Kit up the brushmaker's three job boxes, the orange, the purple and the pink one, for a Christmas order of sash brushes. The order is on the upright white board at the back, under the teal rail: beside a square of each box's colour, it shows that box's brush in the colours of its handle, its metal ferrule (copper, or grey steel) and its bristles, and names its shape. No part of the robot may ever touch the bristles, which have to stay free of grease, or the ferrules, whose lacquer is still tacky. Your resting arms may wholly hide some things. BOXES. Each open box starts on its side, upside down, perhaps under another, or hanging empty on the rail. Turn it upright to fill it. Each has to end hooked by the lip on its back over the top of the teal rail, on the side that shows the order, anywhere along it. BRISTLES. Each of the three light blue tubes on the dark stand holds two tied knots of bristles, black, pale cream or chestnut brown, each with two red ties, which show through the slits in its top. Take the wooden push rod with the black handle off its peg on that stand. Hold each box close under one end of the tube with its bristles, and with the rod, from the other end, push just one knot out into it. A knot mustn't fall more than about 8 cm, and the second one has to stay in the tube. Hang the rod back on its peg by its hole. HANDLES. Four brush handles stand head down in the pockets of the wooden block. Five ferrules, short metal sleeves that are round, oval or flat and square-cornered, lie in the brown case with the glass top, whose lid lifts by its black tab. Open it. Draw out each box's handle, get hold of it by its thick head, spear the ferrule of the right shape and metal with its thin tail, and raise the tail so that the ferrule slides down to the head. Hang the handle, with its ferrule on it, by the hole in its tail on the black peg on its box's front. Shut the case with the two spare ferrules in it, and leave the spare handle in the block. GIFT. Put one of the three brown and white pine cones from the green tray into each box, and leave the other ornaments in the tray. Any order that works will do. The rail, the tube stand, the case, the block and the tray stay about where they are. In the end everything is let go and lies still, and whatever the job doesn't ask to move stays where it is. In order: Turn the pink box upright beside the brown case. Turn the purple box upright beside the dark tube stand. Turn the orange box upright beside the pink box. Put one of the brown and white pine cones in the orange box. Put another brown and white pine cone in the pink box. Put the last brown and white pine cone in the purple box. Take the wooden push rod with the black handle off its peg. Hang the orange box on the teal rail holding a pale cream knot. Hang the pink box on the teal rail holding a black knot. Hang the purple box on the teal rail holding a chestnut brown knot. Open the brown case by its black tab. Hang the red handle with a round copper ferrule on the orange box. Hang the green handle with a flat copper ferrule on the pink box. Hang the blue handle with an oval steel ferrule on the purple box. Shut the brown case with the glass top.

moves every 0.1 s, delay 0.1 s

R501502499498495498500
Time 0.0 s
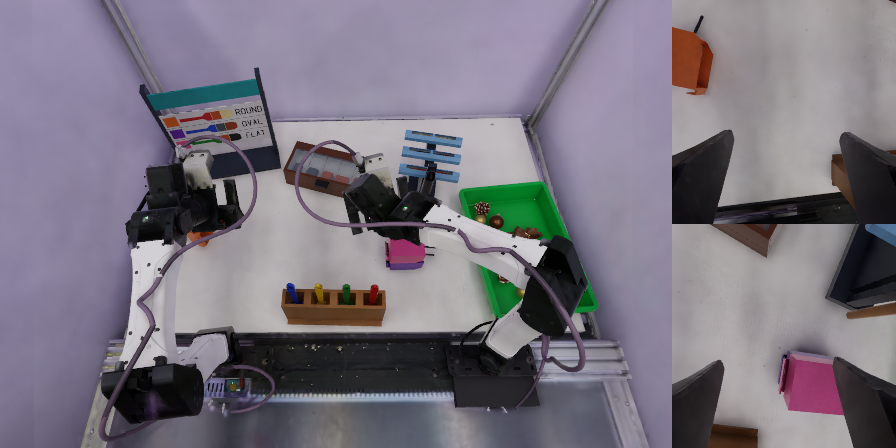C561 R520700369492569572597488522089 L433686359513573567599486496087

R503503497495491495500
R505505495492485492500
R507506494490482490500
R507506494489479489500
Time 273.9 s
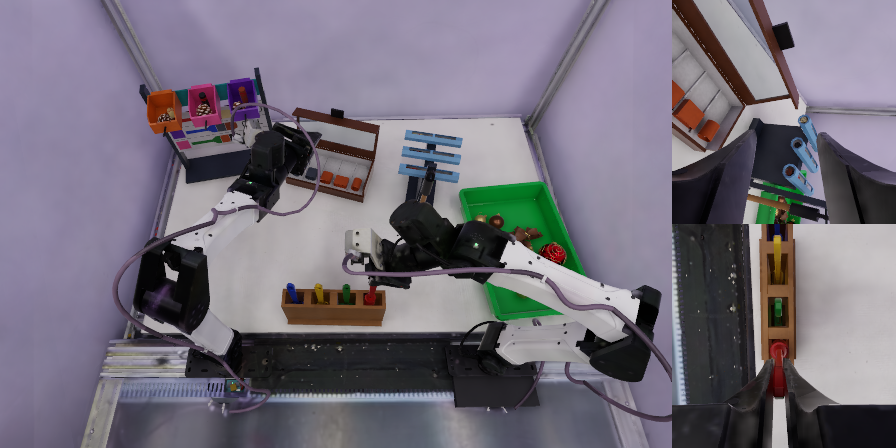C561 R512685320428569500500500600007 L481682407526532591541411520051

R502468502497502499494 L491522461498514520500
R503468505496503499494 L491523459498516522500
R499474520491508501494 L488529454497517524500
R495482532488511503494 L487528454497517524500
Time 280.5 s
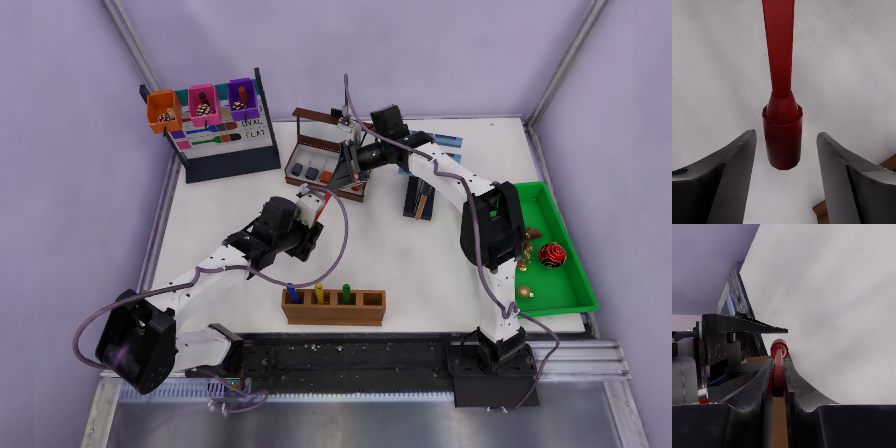C561 R489695383408538494530581550007 L477717360540570559581503441051

L502497505
L502497504
L501498503
hold
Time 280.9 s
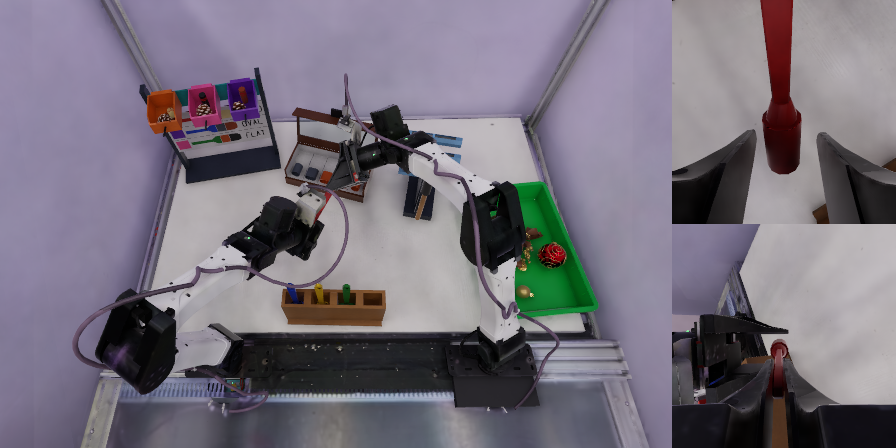C561 R489695383408538494530581550007 L478716361541568560581503441051

hold
hold
hold
hold
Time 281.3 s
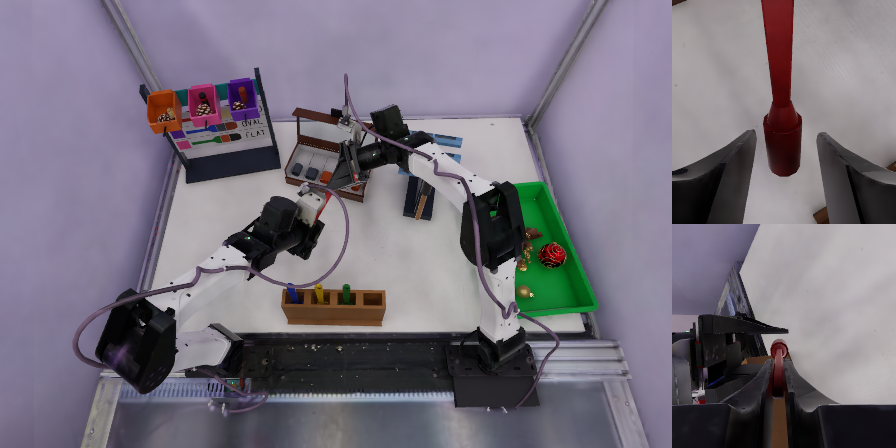C561 R489695383408538494530581550007 L478716362541568561581504441051

L499501499499500500460
L500501499499500500460
L500501499499500500460
L500501500499500500476
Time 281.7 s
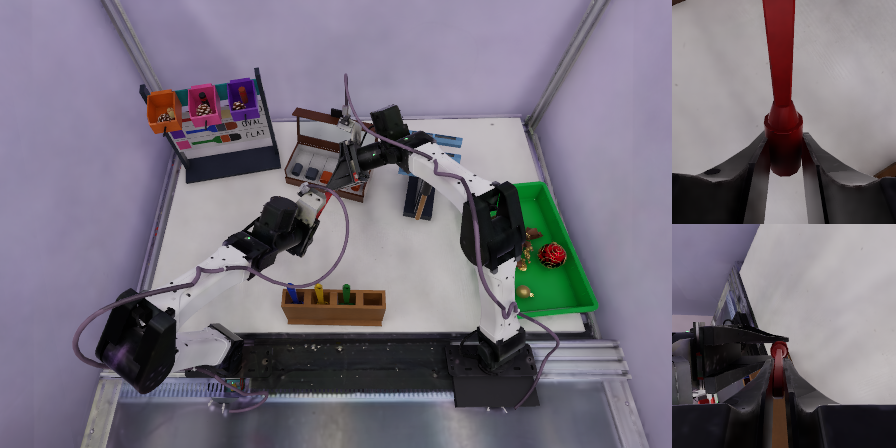C561 R489695383408538494530581550007 L478716362541568561581504441024

L499501500499500500476
L499501500499500500476
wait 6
R500499500500499501523
R500499500500499501523
R500499500500499501521
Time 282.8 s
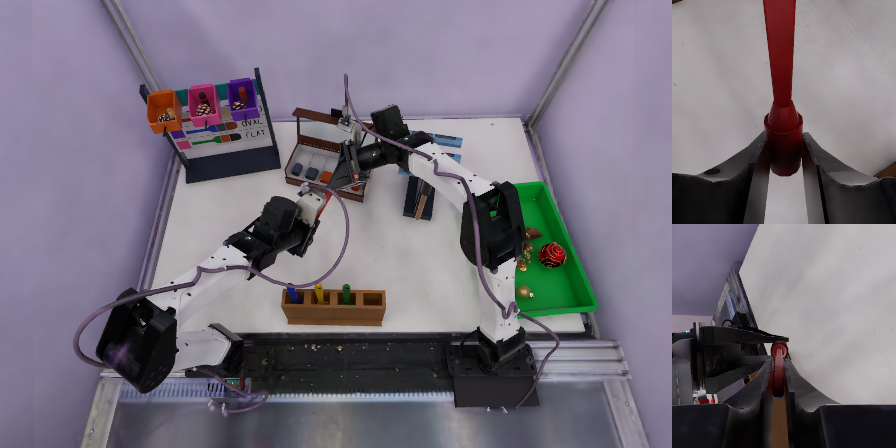C561 R489695383408539494531581550017 L478716362541568560581504441025

L501497500
L502495501
L502495501
L501495502
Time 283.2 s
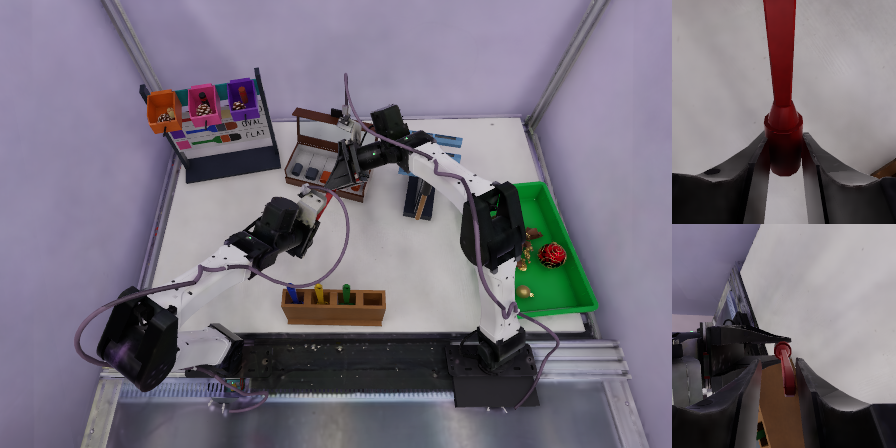C561 R489695383408538493530581550027 L478717361540570559581503441025

L501495502
L501495502
R514497501 L502495501
R528491502 L501495502
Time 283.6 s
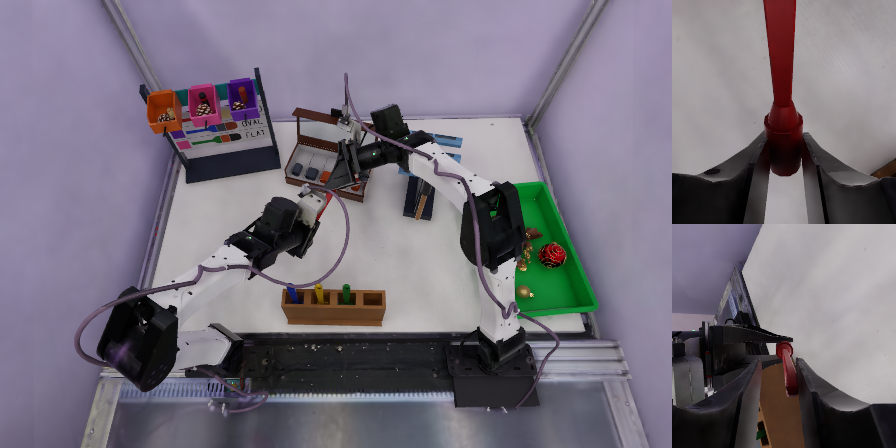C561 R489694383408538493529582550027 L478717361540570559581503441025

R528490502 L501496502
R533487500506502499500 L500496502
R531483494512502499500 L501497502
R531484486520502498500 L505502499497497501490
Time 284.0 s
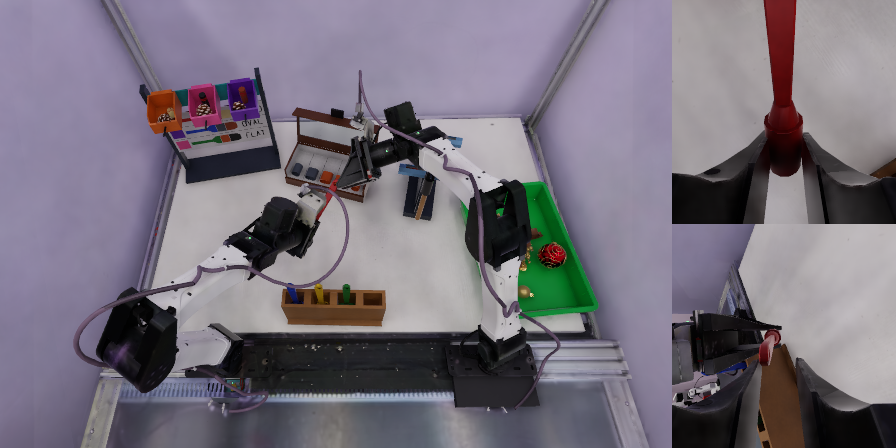C561 R497695385408539494532582547028 L478717361541569560581503441025

R530489482525503497500 L509507495492495503490
R529497485529505496500 L513514492486492506490
R527504489532507495500 L514525487480489509490
R526509491533508495500 L510532484476487512490
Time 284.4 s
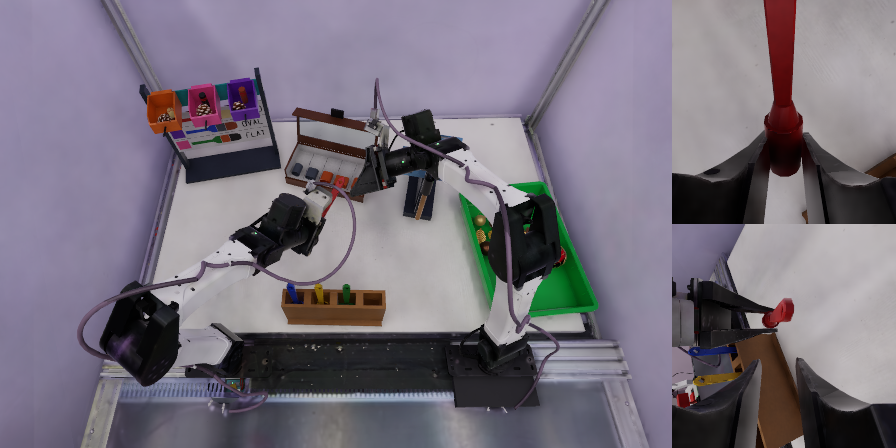C561 R506693377409540501533573559028 L482716361540572557581501442025

R526511493534508495500 L507534481475485513490
R527510495535508495500 L505532481475484513490
R527510496536508496500 L505531481475483514490
R530512498536508496500 L503531483475483514490
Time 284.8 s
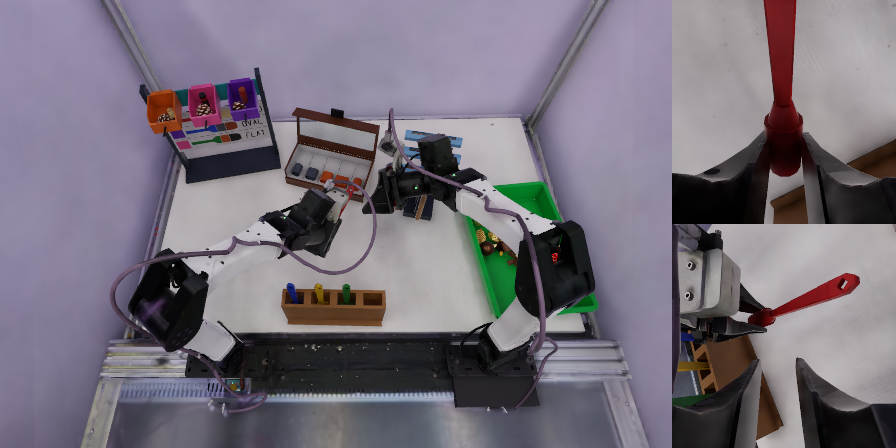C561 R513698370410542515538556574028 L489722358529585544587497450025

R532514499536509497500 L502531484475483515490
R536516504536508497500 L498528486477485514490
R539517507535508498500 L496525487479487514490
R532510511530506499500 L493520487484490512490
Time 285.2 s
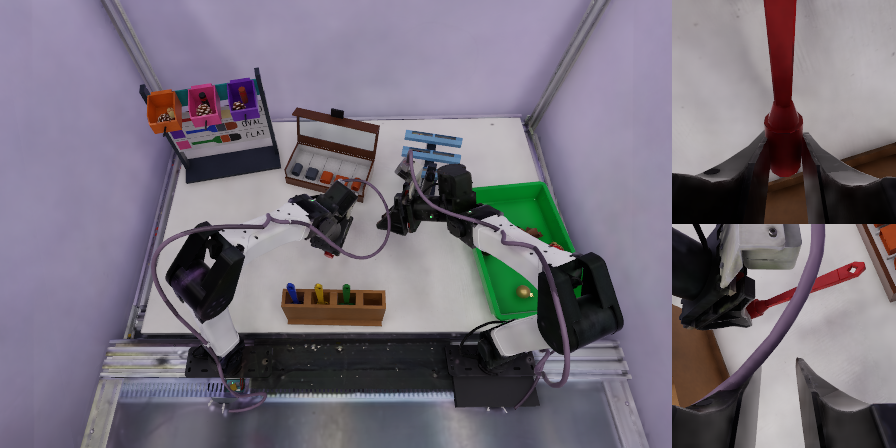C561 R523705366412538529543535583028 L493729358516594529592496462025

R532510515527505500500 L492518491488493509490
R530510517525503500500 L491517495491495507490
R532513514523501501500 L493517499493497506490
R525512510519500500500 L494516500495497505490
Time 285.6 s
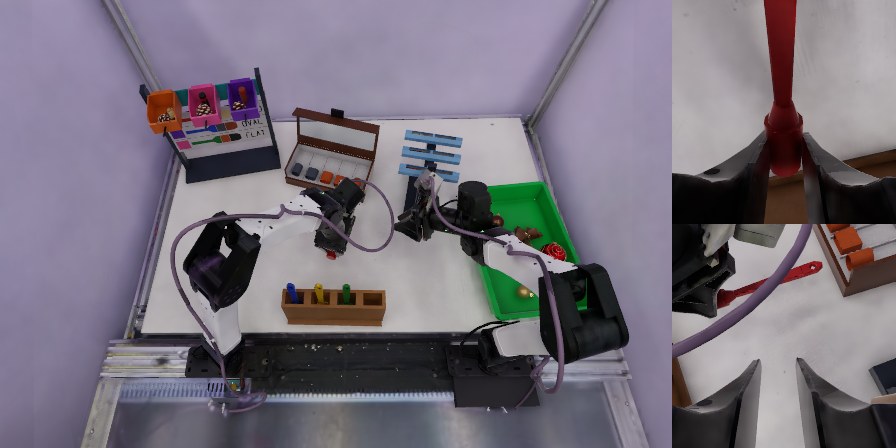C561 R533711369414531541548518586028 L494732358511597522594497467025

R519511507516499500500 L494514500495498505490
R515507505514498500500 L493511500495498505490
R515508505512498501500 L494509502496498504490
R514509503510499500500 L492510500496498505490
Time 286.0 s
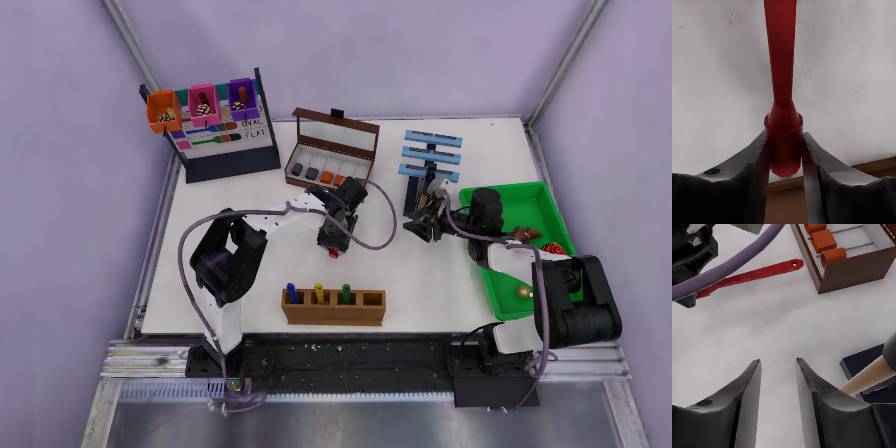C561 R540714372414525544548508587028 L496733360510597522594497467025

R511508501509499500500 L490511498495498505490
R508506499508499500500 L490511497495498505490
R506504499507500500500 L490510497495498505490
R505504498505500499500 L491510498495499505490
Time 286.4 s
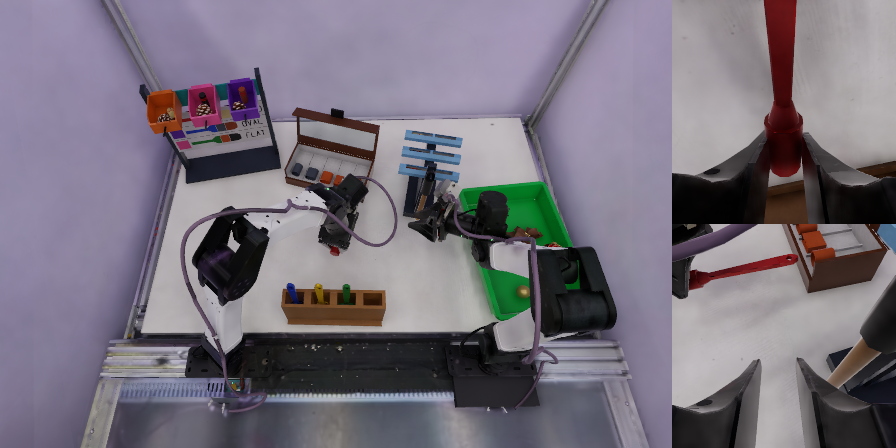C561 R543716374413522545547504588028 L496733362510597522595497468025

R503504497503501499500 L492510500495499505490
R503504497 L492511502495499505490
R503504497 L491512500495499506490
R503504497 L490511497495499506490
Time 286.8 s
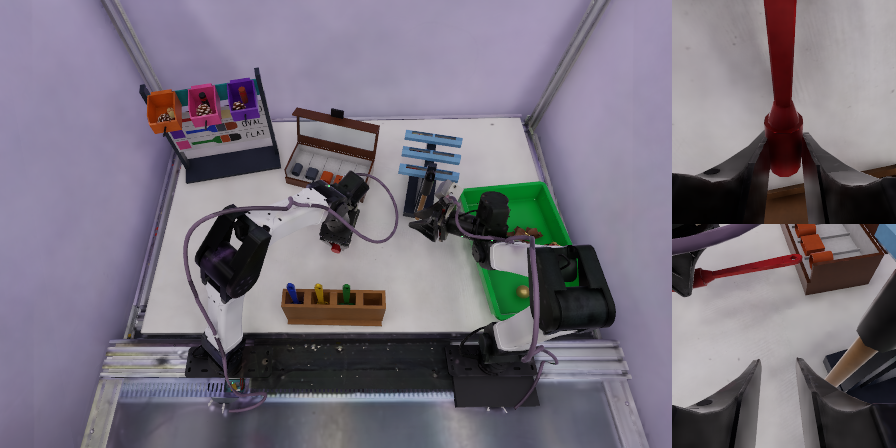C561 R543716374413521545546502589028 L497733364511597522595497469025

R503504498 L489511494495500506490
R502501500 L489511493495500506490
R502500501 L489510493495500505490
L489510493495500505490
